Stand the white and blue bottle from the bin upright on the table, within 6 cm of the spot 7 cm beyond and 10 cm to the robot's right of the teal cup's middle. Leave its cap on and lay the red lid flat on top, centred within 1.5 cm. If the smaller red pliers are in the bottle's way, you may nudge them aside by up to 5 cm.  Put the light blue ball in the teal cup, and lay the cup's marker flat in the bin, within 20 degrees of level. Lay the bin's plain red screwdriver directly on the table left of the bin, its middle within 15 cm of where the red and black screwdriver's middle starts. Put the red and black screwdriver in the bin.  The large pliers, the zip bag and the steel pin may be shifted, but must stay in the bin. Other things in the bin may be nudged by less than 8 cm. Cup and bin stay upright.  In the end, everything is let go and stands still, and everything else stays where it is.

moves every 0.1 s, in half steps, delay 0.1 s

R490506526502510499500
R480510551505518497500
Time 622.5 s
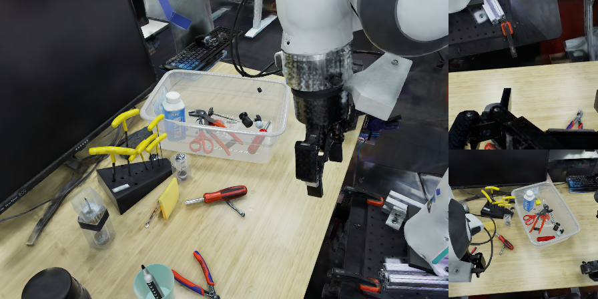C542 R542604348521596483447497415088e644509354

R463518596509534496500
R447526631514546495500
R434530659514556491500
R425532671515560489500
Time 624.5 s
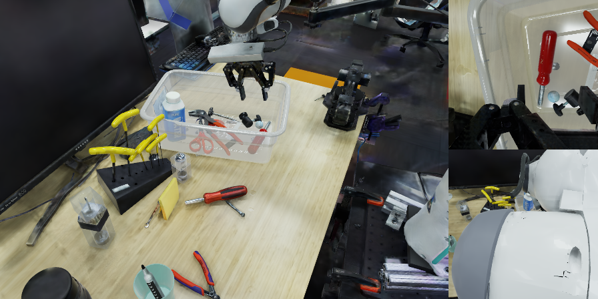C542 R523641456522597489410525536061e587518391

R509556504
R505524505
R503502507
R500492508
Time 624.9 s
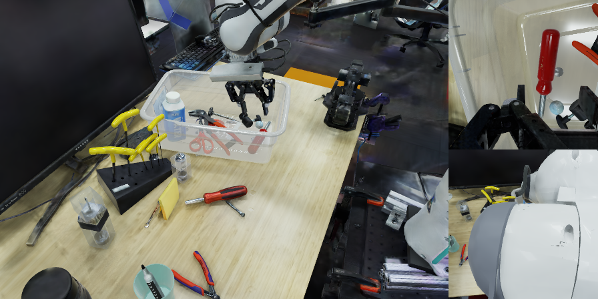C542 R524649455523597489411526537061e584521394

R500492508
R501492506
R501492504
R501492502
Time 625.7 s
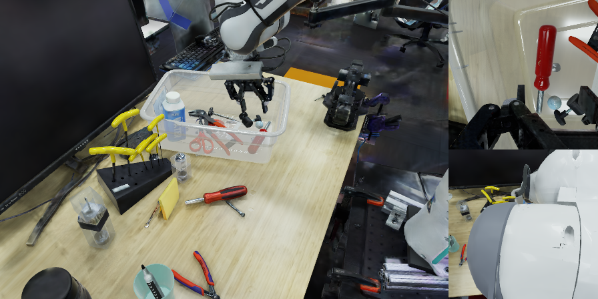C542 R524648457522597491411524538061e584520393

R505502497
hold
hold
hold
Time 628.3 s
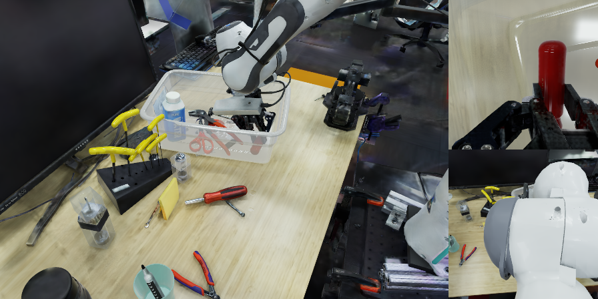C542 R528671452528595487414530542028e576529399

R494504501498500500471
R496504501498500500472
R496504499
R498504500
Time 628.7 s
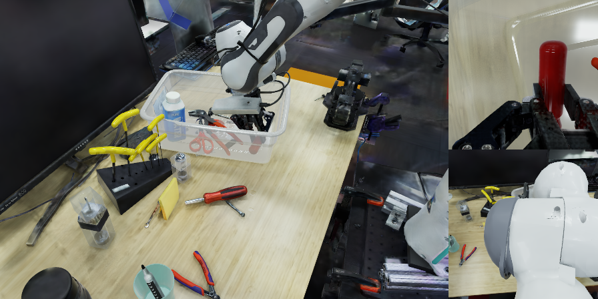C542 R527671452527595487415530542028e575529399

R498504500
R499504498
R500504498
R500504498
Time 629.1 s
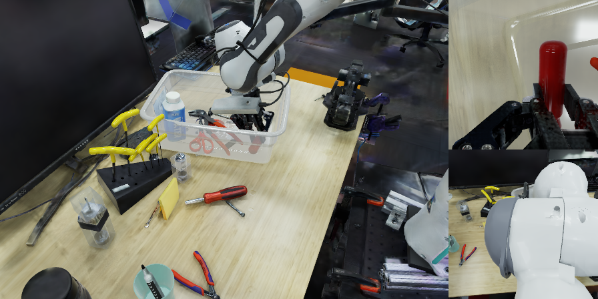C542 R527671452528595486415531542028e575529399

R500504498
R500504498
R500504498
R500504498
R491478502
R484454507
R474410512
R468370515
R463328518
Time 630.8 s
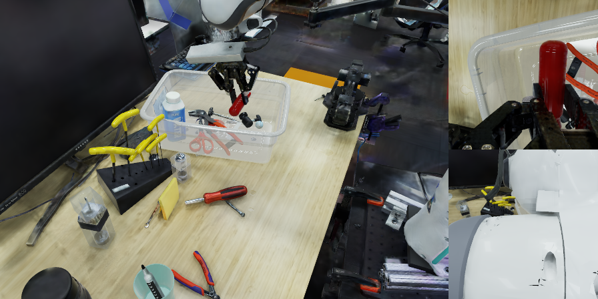C542 R512630436520597490410523537028e590514382

R572482297512490526490
R575488302514490528490
R573496310515488530490
R572536334514490526490
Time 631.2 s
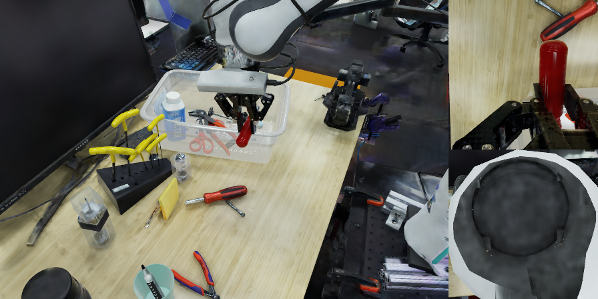C542 R516630406510599494406511532028e605507370

R567576355513494522490
R559616405511498515490
R548640445508500510490
R534636479505500505490
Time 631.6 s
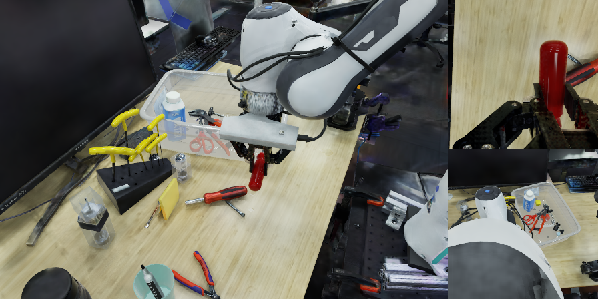C542 R522644387501600499404502529028e610506364

R522628495
R510608500
R506590501
R506570501
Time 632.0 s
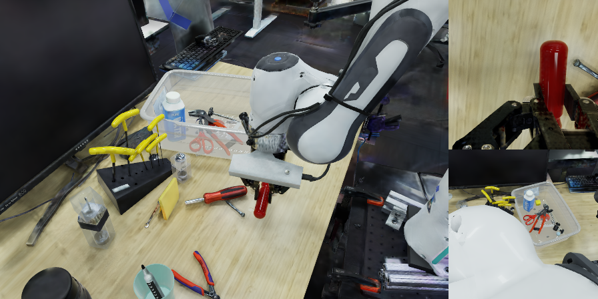C542 R525663385501600499404502529028e597509369

R503554503
R501538506
R500530508
R500514508
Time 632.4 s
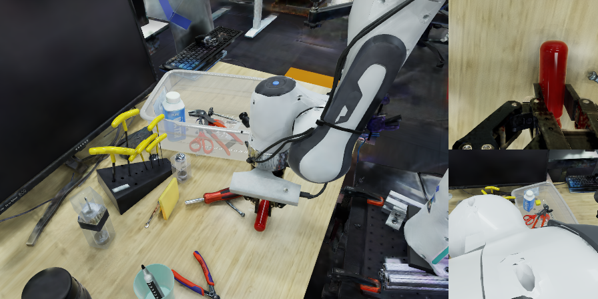C542 R525671385502600499404502529028e589512372

R502504509
R503500507
R505500505
R505500505503500503516
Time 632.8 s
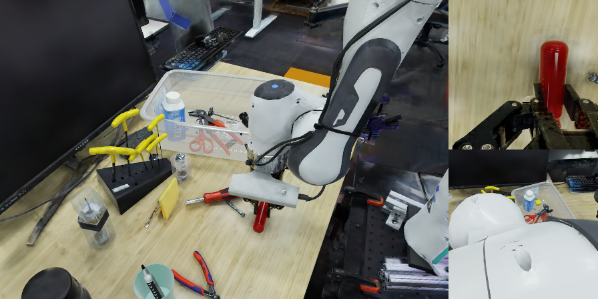C542 R525672385501600499404502530028e588513373

R505500505503500503516
R507500506501500502516
R507498504501500502508
R508496502
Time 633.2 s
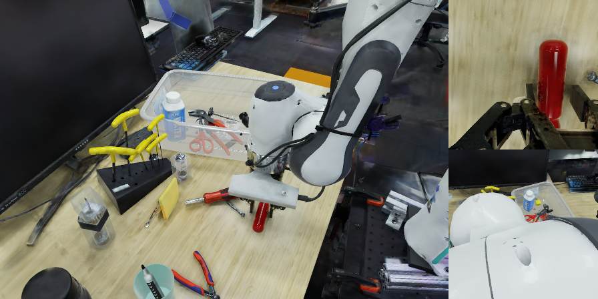C542 R524672386500600500405500530044e587513373

R508494502
R506492499
R504492501
R502490500
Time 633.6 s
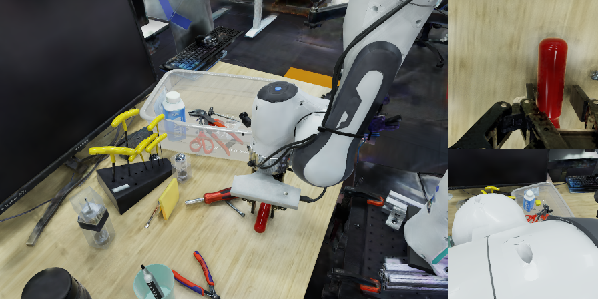C542 R525673386500600500405500530044e587513373

R500490500
R500492498
R502494499
R503498497
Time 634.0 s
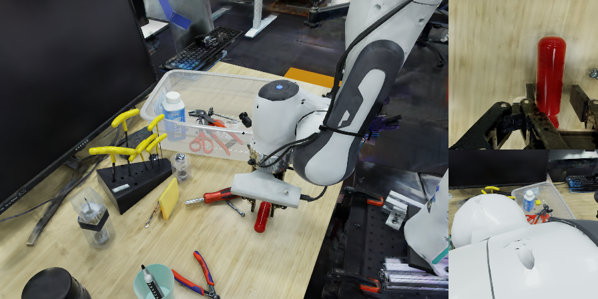C542 R525672386499600500405499530044e588513373

hold
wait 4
R500476500500498498500
R500448500
R500404502504482499500
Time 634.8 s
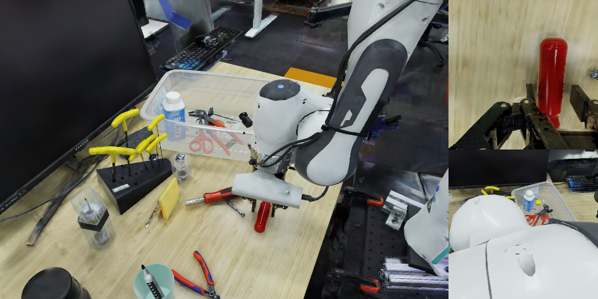C542 R525670386500600501404500529044e592511371

R498366501510470502500
R471356475516450504500
R448360449519438507500
R419398415521436505500
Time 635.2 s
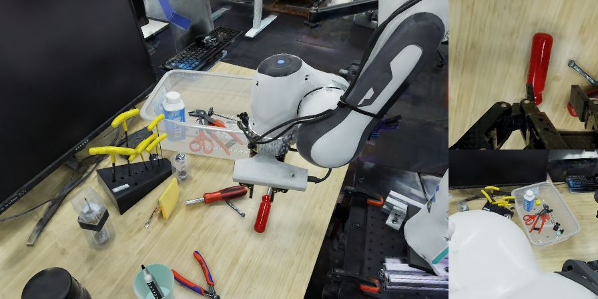C542 R521652384497600507401497511044e603507365

R396436393520438503500
R378470381516440500483
R364490378515444499483
R355504375515446499487
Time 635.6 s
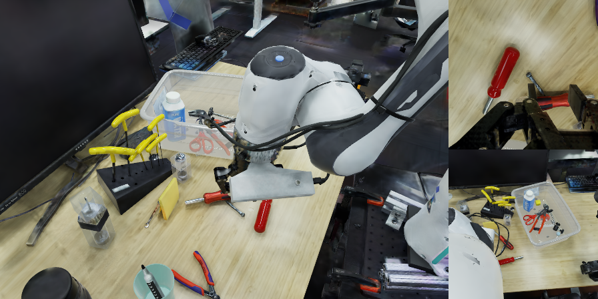C542 R507641368489598518403493478030e606507361

R350512376513448497500
R347516374513448497500
R345516373513450497500
R355518382513454497500
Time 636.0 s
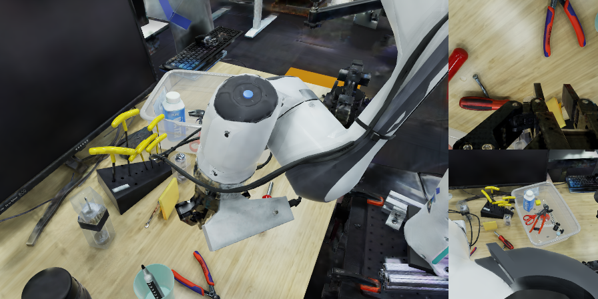C542 R488639351482596523413495451027e594510361

R366520388513458497500
R388520408511466496500
R407522425509470496500
R435522452505480495500
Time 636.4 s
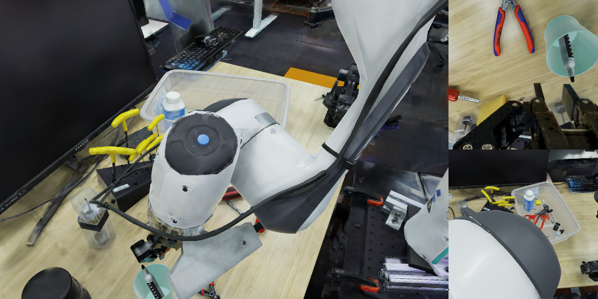C542 R472639337476594525423497436027e582516361

R459520472503486495500
R475520486501490494500
R484516490501492494500
R488516491501492494500
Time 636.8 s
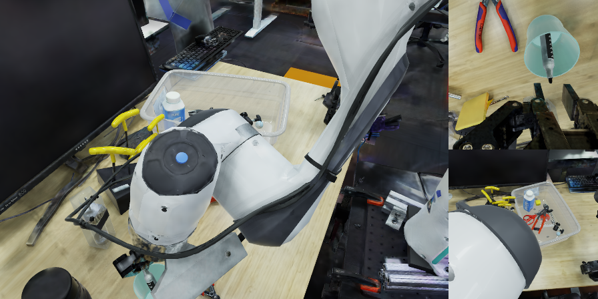C542 R469640335475593525425498434027e577518361

R488516491501494494500
R490516491501494494500
R492512492
R495508495
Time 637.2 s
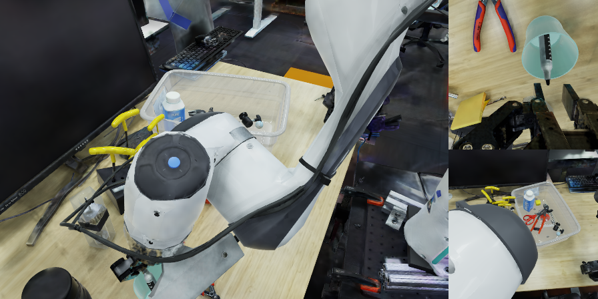C542 R468641334476594525427500432027e576519360

hold
hold
R503496503
R504496501
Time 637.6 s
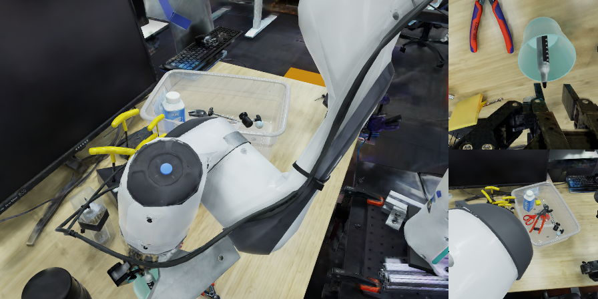C542 R467642333477594526427501431027e574520360

R504496501
R504496501
R504496501
R504496501
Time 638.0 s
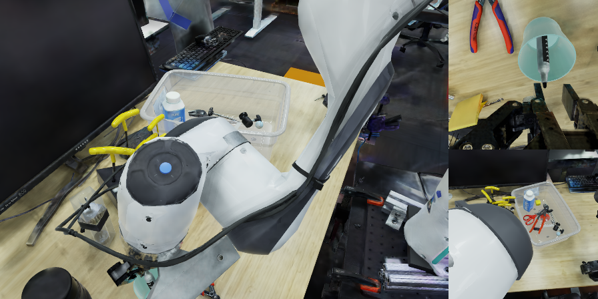C542 R467642333477594525427501431027e574520360

R504496501
R503496503
R503516503500498502500
R503538503500494502500
R503560503500492502500
R498576500500488502500
R495580497498492501500
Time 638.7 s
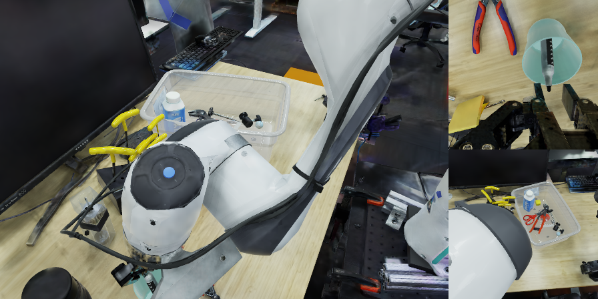C542 R468646335477594526429502430027e573521360

R494578492495494503500
R492568490495498505500
R490558489497500505500
R490548489497502505500
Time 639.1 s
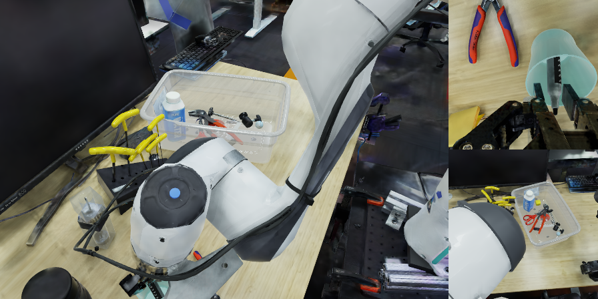C542 R468655335478594525431503428027e569524360

R489542487497502505500
R487532487494502507500
R486526489494502507500
R486520490496502507500
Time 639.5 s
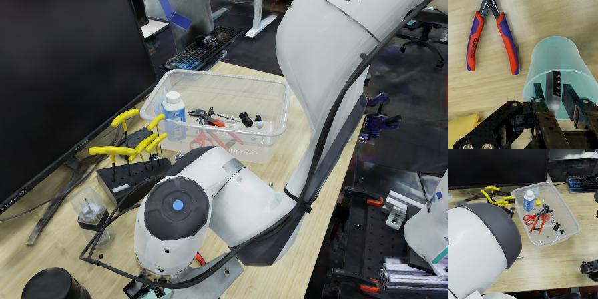C542 R469658335478594525431503428027e567526360

R486518490497502505500
R486516489497502505500
R490516489495500505500
R492512492497500503473
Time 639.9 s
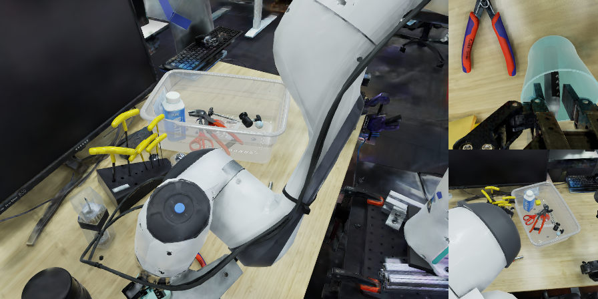C542 R468659334476594525431501428027e566526360

R495508497498500501473
R496502501500500500477
R500500502500500500483
R501500502500500500483
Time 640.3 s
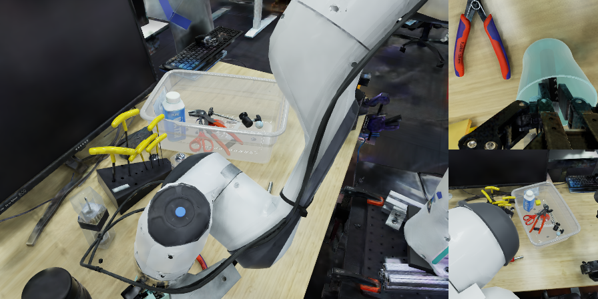C542 R467660334475594524431500428016e566527360

R501500502500500500484
hold
R502474500
R502448500
R504408501
R508370502
R517332508
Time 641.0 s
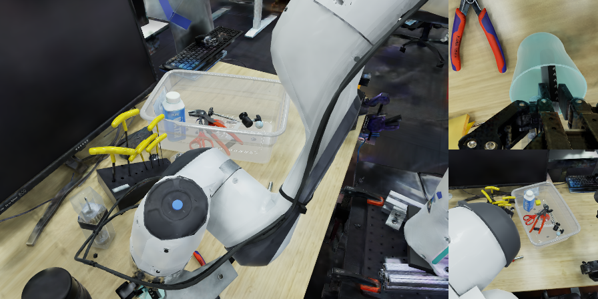C542 R464651333473594523430497429016e571523360

R525308516503498495490
R547320554502506490490
R565340589499516487490
R584396631496526483490
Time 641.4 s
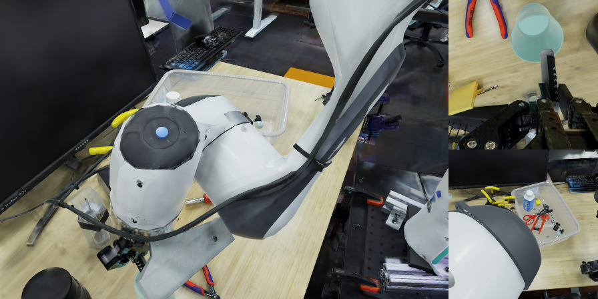C542 R464628338475594523426497432016e581516361

R599444657492532480490
R608482669490536479490
R610498672489538479490
R611502668486538480490
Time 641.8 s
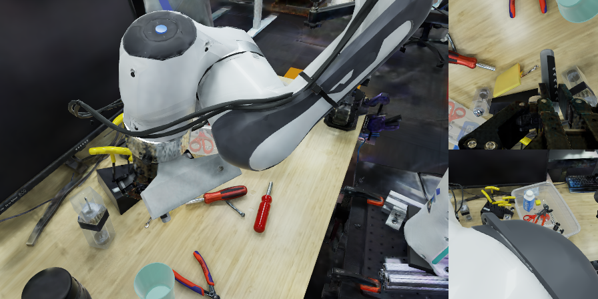C542 R474621363486596523414500449016e591511364

R608498661486536480490
R607494657486536480490
R604492652486536482490
R603492649486538482490
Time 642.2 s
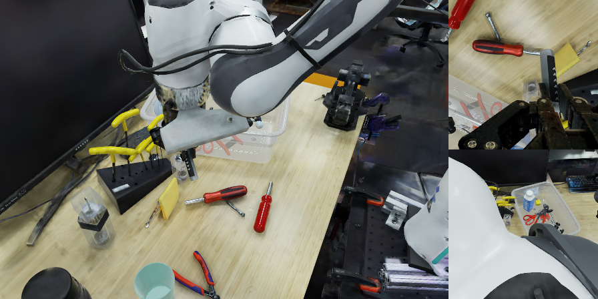C542 R485622391499598519405505469016e595510368

R601494647484538482490
R598494644482538481490
R592492643481536483490
R582490642481536483490
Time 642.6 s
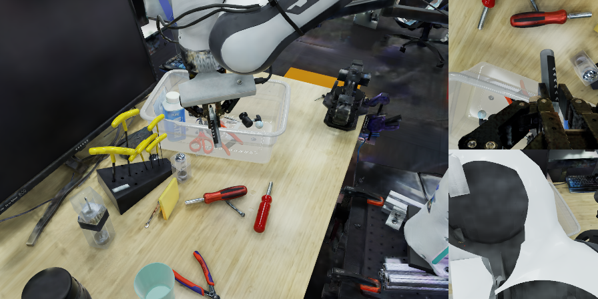C542 R499623417509599513401511491016e597510372

R573494643479536483490
R568516637477540482490
R567536633475544482490
R561584599478530487490
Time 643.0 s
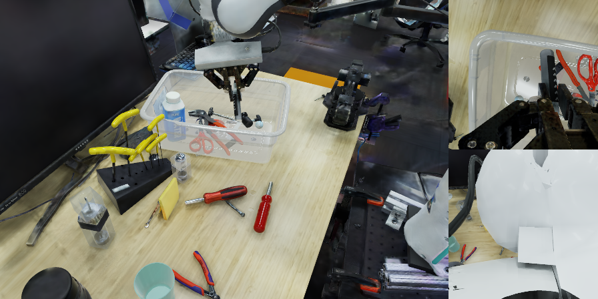C542 R512623442518598505402518513016e594512380

R553622564483518492490
R541650516487506495490
R530660485490500500490
R526646467492496500490
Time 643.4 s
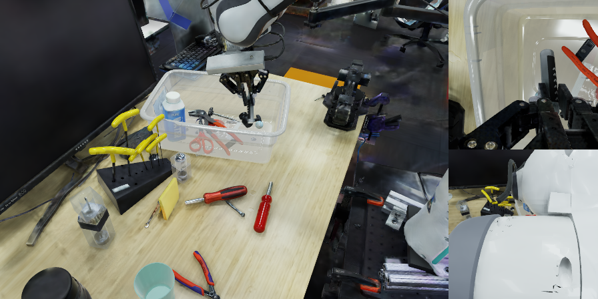C542 R520643452523597499405523521016e587517388

R525626465491496502490
R524598475493498503490
R523576483
R520558492
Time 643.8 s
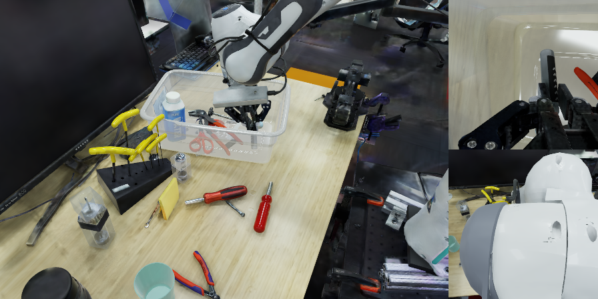C542 R523662449523597498405523519016e581522393

R519546498
R515538497
R514538495496498501490
R512532491494496501490
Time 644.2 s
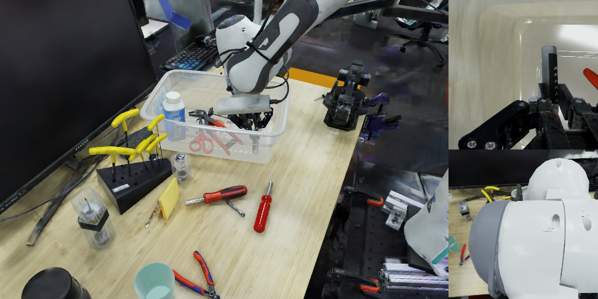C542 R525666451523597498405523521016e579524395

R510526486494496501490
R506520483494496501490
R506516483494496501490
R504512484494496501515
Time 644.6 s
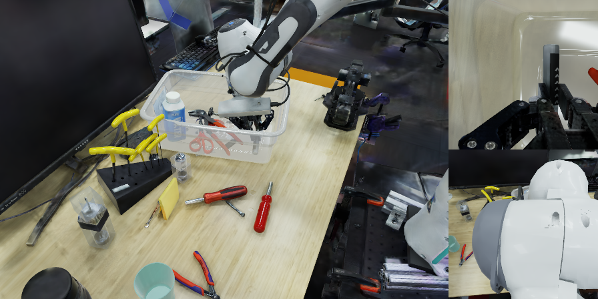C542 R525668452523597498405523521016e578525396

R504510484493496503515
R504508484495496503515
R501504488495498503506
R498496491
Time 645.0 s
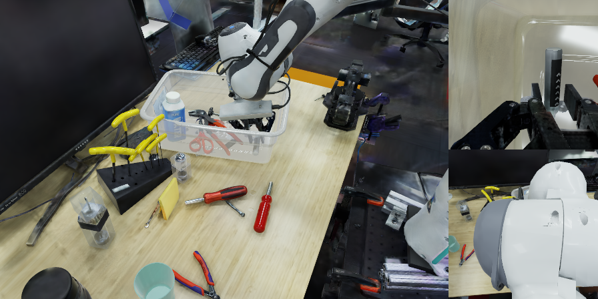C542 R526671450523597496405523518031e578526396

R497490497
R498490500
R500490502
R500490502
